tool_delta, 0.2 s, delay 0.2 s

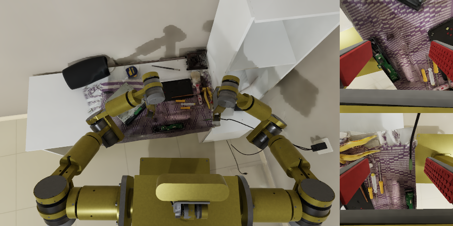R 230 1116 371, 0 100 1, 2 1 -100, 78. L -64 1115 382, 0 100 0, 32 0 95, 78. Camera 1241, 1 95 30, 100 -1 0

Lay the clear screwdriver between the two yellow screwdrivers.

done
